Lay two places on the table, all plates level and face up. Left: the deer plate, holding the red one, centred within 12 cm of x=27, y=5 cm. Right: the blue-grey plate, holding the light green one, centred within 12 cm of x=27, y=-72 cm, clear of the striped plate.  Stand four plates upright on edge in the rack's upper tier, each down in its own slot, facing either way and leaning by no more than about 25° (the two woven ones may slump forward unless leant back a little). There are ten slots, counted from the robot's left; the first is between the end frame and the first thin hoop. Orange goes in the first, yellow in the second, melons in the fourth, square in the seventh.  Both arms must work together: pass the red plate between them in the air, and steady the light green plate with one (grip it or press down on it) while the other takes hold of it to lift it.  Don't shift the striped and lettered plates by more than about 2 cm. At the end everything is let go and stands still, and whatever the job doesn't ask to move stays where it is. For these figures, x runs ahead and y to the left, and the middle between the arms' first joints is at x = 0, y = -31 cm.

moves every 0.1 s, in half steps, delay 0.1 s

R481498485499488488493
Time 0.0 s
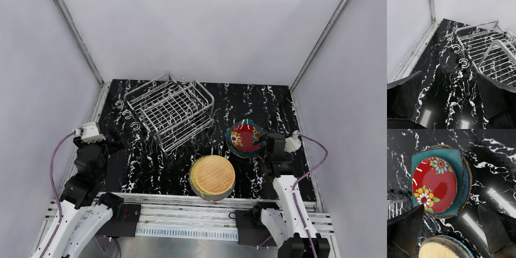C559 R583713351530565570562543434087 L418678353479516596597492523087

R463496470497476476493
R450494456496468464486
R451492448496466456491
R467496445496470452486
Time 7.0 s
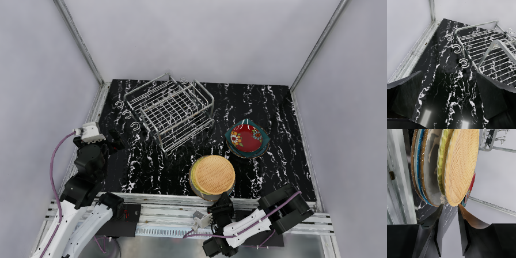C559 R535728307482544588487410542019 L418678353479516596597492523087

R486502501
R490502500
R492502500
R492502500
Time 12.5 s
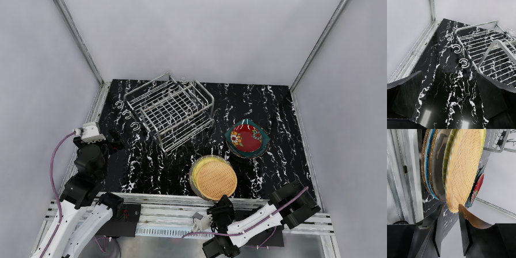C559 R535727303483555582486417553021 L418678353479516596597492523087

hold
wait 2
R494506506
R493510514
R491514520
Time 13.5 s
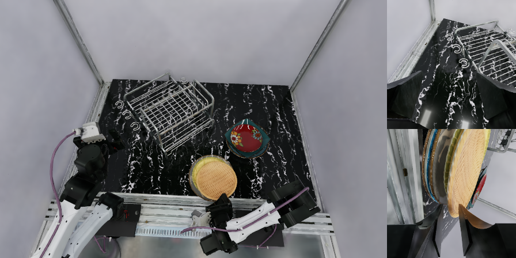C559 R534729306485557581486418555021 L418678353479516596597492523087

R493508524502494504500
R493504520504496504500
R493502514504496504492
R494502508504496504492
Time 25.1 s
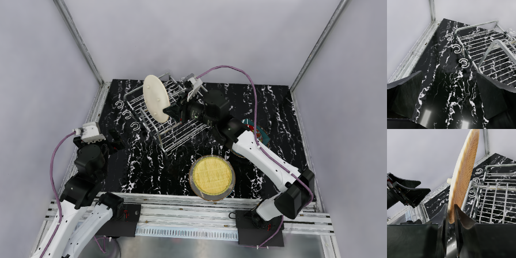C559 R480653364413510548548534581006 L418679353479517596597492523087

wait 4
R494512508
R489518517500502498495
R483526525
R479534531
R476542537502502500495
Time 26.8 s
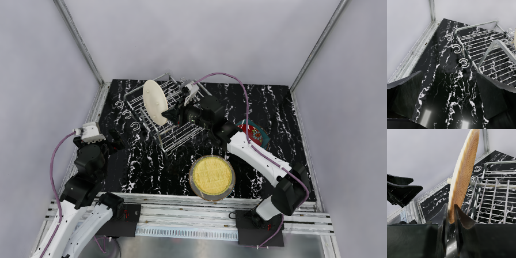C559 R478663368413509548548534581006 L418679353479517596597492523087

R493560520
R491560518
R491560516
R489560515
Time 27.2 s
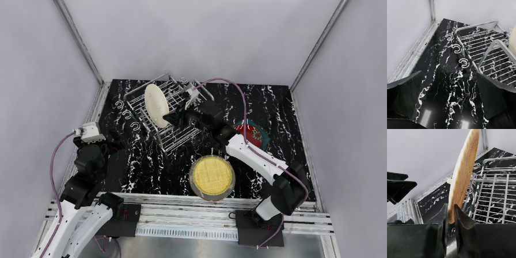C559 R478670368413509548548534581006 L418679353479517596597492523087

R489560513
R486560511504502498495
R484560509
R484560509506502494495
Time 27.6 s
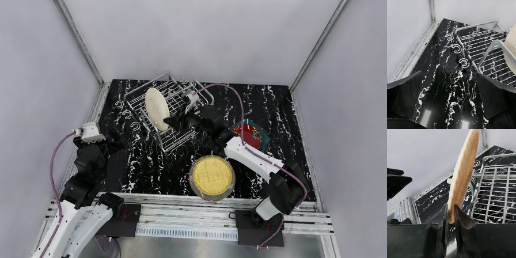C559 R478675368413508548548534581006 L418679353479517596597492523087

R484564509507504488495
R484558507511504481495
R484552507515504477495
R484548505517504471495
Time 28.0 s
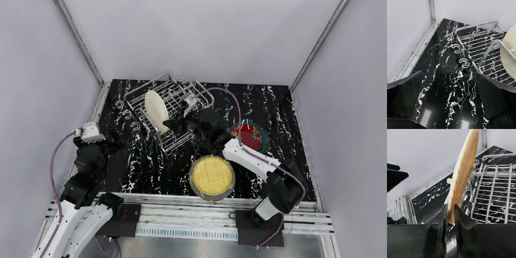C559 R477678368413508548549529583006 L418679353479517596597492523087

R484546505516504467495
R482544503516504463495
R482544503514504461495
R484540503514504463495
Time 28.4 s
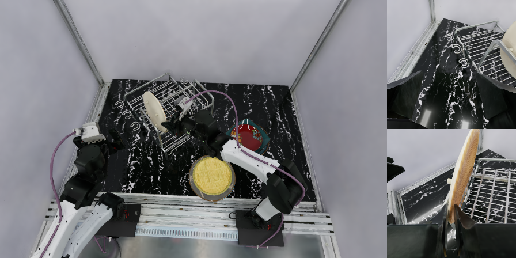C559 R475678367414512550551515585006 L418679353479517596597492523087

R484536505512504463495
R486526509509504470495
R486516511507504474495
R489518513503504480495
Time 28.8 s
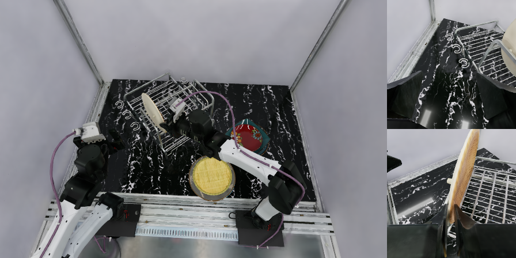C559 R473677365416518551552503585006 L418679353479517596597492523087

R491520512503504484495
R493522512503504488495
R495524514504504490495
R495524514502504490495
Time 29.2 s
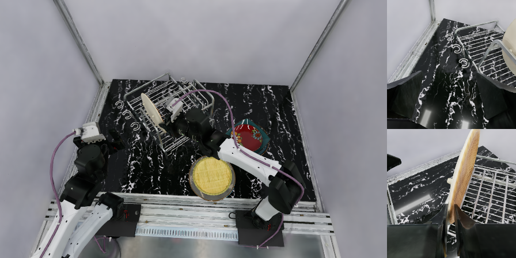C559 R473677365417521551552501585006 L418679353479517596597492523087

R495524514502504490495
R495522514502504492495
R499520512502502494495
R500512508
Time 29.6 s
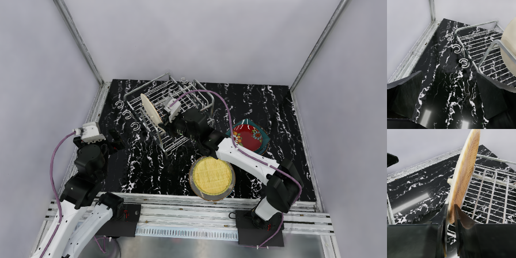C559 R472678366417522551552498585006 L418679353479517596597492523087

R504508506
R502508502
R502508502
R502508502
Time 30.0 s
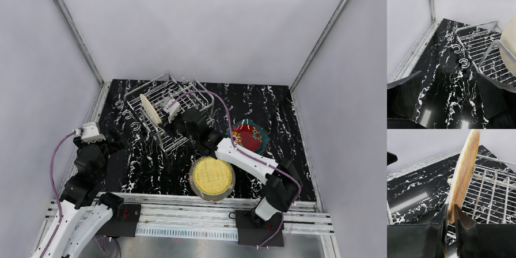C559 R471678366417523551552497585006 L418679353479517596597492523087

R502508502
R502506502
R502506500
R502506500
R502506500
R502506500
R502506500
R502506500
R502506500
R502506500498502498517
R502506500498502498517
R502506500498500498515
R498504494
R498504492
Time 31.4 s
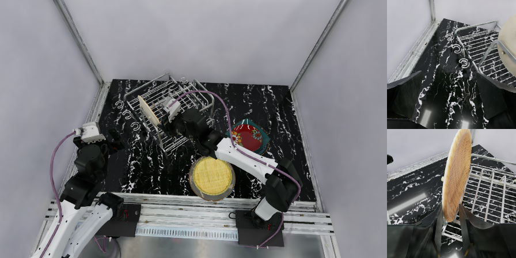C559 R472678367419523554554497584022 L418679353479517596597492523087

R498506494
R498504494
R498506494
R498504494
R498502494
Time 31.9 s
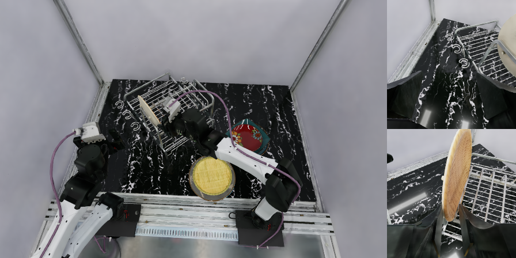C559 R472679367418523553554497584022 L418679353479517596597492523087

R498500496
hold
hold
hold
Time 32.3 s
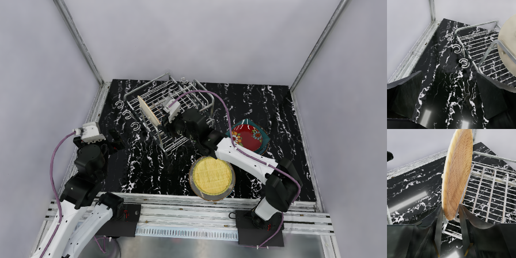C559 R472680367418524552553497585022 L418679353479517596597492523087

R498496500
R498496500
R498496500
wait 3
R514492491
R527490481
R545490468502502498500
R560482455504504496500
R567476445508506490500
R569482439511508481500
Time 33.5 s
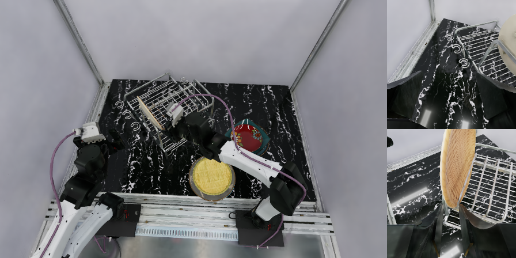C559 R477682362419528551553498585022 L418679353479517596597492523087

R567510437512514467500
R563540431512516455500
R550542452508514462500
R556552457508518458500
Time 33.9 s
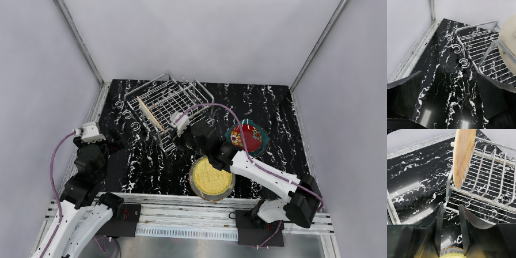C559 R484682352423534555554488583022 L418679353479517596597492523087

R562552461510520455500
R554538465510518463500
R554538455510516459500
R560540457512518457500
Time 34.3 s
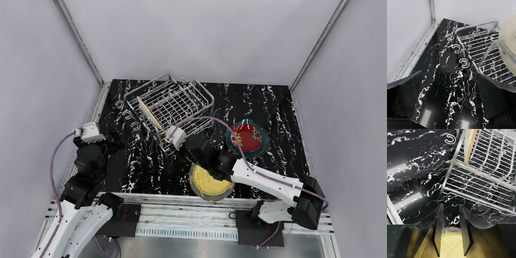C559 R488689345433546558554476581022 L418679353479517596597492523087

R556532465510518463500
R560540457512516459500
R566542459512520457500
R561534467512518463500
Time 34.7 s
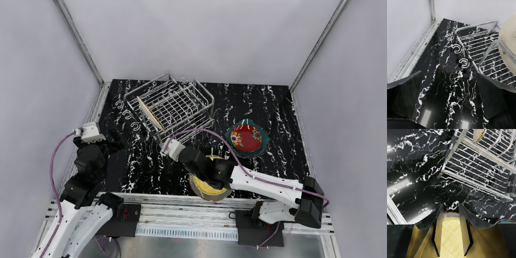C559 R492695338445555562552464578022 L418679353479517596597492523087

R562538459510518461500
R566544461512520457500
R561540467510520463500
R562550459512518457500
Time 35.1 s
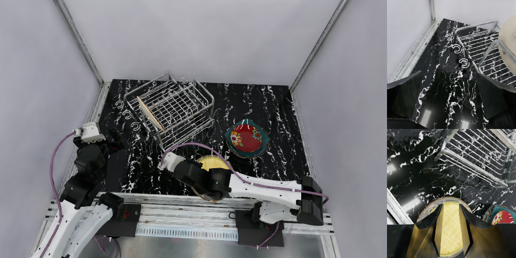C559 R497700330456561566547453575022 L418679353479517596597492523087

R568556461512520453500
R565546469512518459500
R568548463514518457500
R572544465518520455500
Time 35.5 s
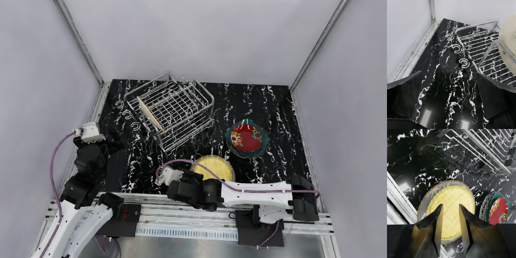C559 R501707322469567568540444573022 L418679353479517596597492523087

R565536471518518461500
R569540469520516457500
R571534471522516459500
R561520479522514465500
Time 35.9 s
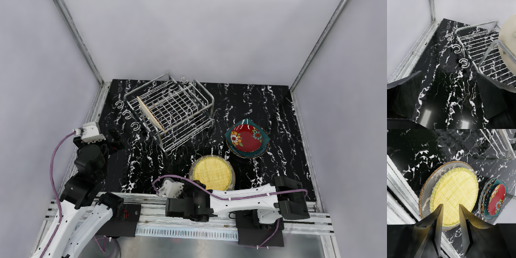C559 R507716315485569571531435570022 L418679353479517596597492523087

R561524475522512463500
R557518481524512467500
R553516481524510467500
R540502490523508477500
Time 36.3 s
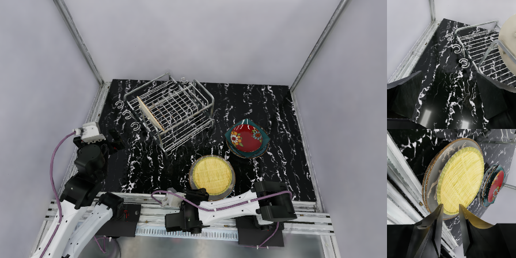C559 R513723309500568574522428566022 L418679353479517596597492523087

R536494496521506481500
R530488501521506483500
R526488499521502483500
R524490499521500481500
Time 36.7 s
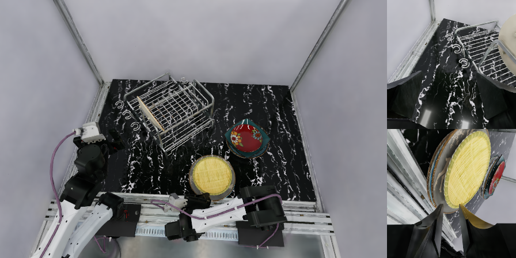C559 R517728306509565575518424563022 L418679353479517596597492523087

R522486501519500483500
R520484503519500485500
R518484503517498485500
R518484503517498485500
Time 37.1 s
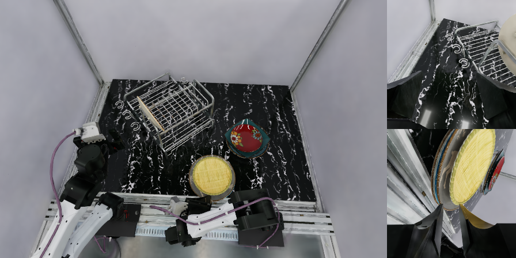C559 R519730304514562577515422560022 L418679353479517596597492523087

R516482503515498485500
R514478507515498487500
R512474507514496489500
R510472510514496489500
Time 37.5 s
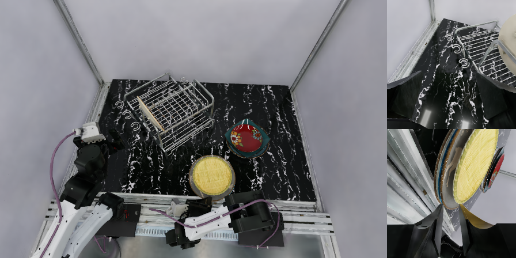C559 R520732303517560578513420559022 L418679353479517596597492523087

R510472510514494489500
R510472510514494491500
R510472510512494491500
R508474510512496491500
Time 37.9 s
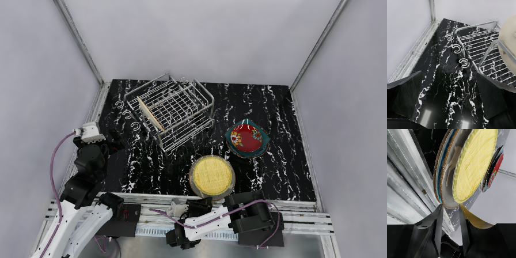C559 R520731303517560579513420558022 L418679353479517596597492523087

R506478510510496492500
R504484508508498494500
R504492504
hold
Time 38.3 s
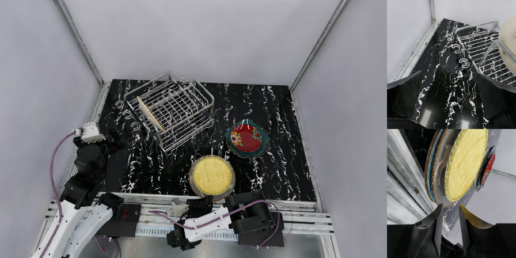C559 R521728304517555581509417555022 L418679353479517596597492523087

hold
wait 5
R500510506
R500514510
R503520514
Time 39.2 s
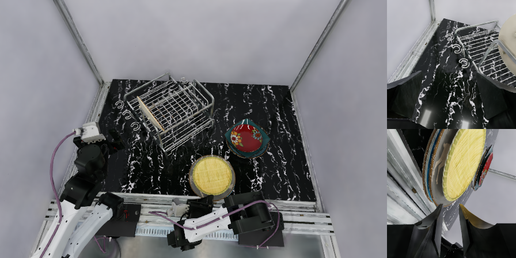C559 R521728304517555582508416554022 L418679353479517596597492523087

R505520518
R509518518
R507516520
R507516522
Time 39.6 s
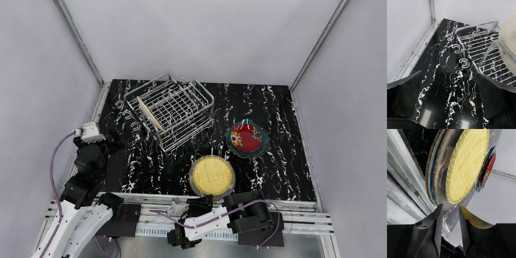C559 R521730305517555581510417555022 L418679353479517596597492523087

R509516524
R509514520
R505508514
R502506510
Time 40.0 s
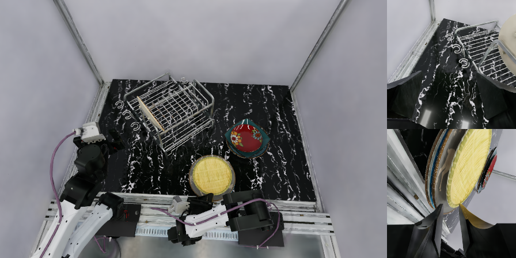C559 R521732307517555581510417555022 L418679353479517596597492523087

R504504510
R506504510
R506504510
R506502508
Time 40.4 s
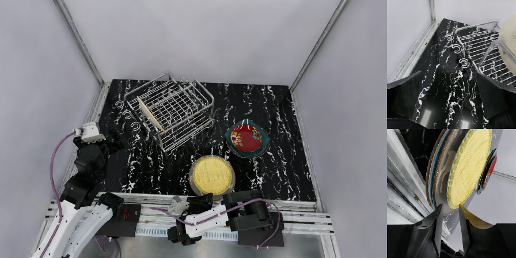C559 R521732307517555582509417555022 L418679353479517596597492523087

R504500504
R500500502
hold
hold
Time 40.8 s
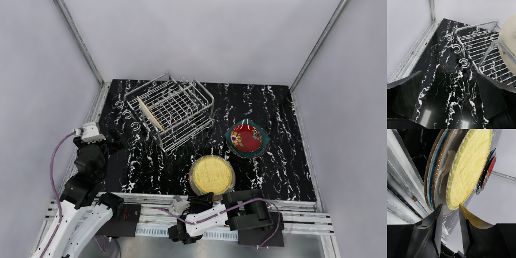C559 R522732308517555582508417554022 L418679353479517596597492523087

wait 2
R502504506
R505508514
R505512520
R503512522
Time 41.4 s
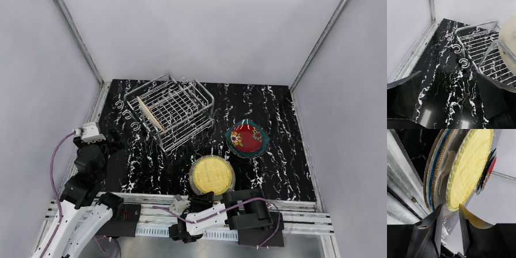C559 R523733309518555582508416554022 L418679353479517596597492523087

R497510520
R495508518504498504500
R493504514504498506500
R495504514508498504500
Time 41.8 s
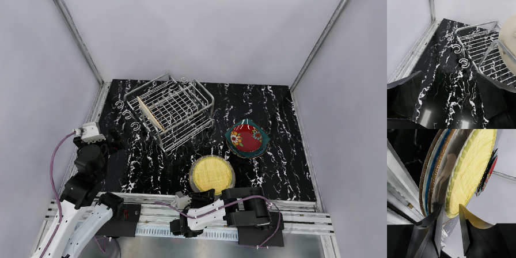C559 R524735313519554582507416554022 L418679353479517596597492523087

R497504516510498502500
R497504516510498502500
R499504512508498500478
R496504506504498502478
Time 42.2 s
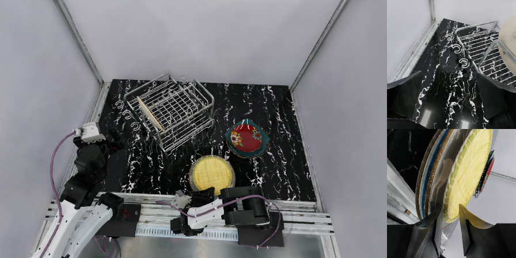C559 R524736315518551584508414551018 L418679353479517596597492523087

R496502504504498500487
R498510498498502502493
R498512496496502504494
R498512494496504504494
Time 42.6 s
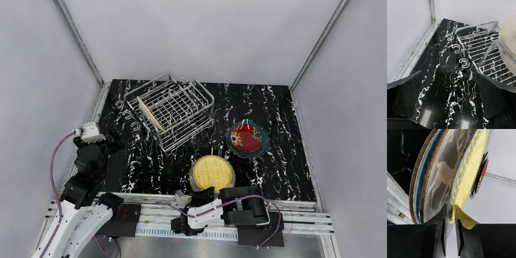C559 R523734316517547586505412547007 L418679353479517596597492523087

R498512494496504504494
R500512494496504504494
R498510494494504504494
R498510494494504506494
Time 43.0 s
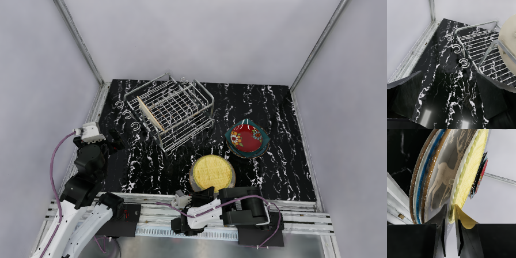C559 R524734316517547587504412547007 L418679353479517596597492523087

R498510494494504506494
R498510494494504504494
R498508494494504504494
R498508494496504504494
R498508496496502504494
R498508496496502504494
R498506496496502504494
R498506496496502504494
R498506496496502504494
R498506496496502504494
R498506496496502504494
R498506496
R498506496
R498506496
R498486496502502502494
R498464496508502502494
R498440496512502501494
R502416500518500495494
R508420504518496491494
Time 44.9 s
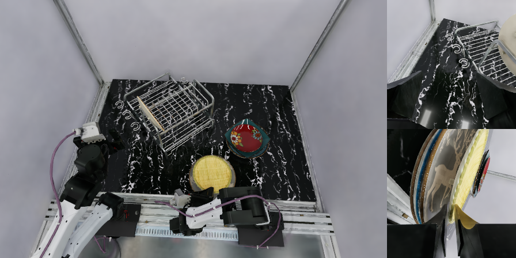C559 R522734315518548586511412547007 L418679353479517596597492523087

R510428508519492487494
R513436511519488483495
R513438513519486479495
R511440516519484479495
